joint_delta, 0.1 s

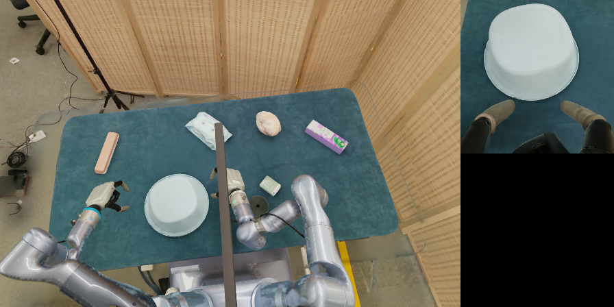R joints 78 -98 24 -110 2 90 -28, 394 34 151, 2 63 -78, 100 -1 2, 54, tips 5 91 125, -5 135 147, -13 81 90, -30 76 87, -48 78 84. L joints -47 -53 25 -96 68 61 -35, 379 351 156, 3 -66 -75, 100 3 1, 53, tips 7 84 128, 23 130 143, 29 76 97, 41 77 77, 57 76 69. Camera 19 -9 1231, 42 -3 -91, -9 -100 -1

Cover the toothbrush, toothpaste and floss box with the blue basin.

done
